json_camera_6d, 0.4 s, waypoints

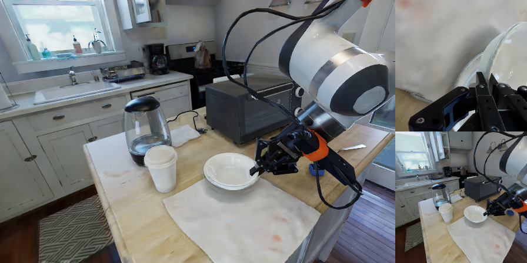R 153 107 505, -57 66 49, -80 -58 -14, 8. Camera 404, -6 -89 -46
{"arm": {"position": [0.153, 0.107, 0.505], "rotation": [-0.191, 0.472, -0.861, -0.799, -0.584, -0.143], "gripper": 0.008}}

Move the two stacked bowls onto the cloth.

{"arm": {"position": [0.153, 0.136, 0.439], "rotation": [0.038, 0.455, -0.890, -0.798, -0.521, -0.301], "gripper": 0.000}}
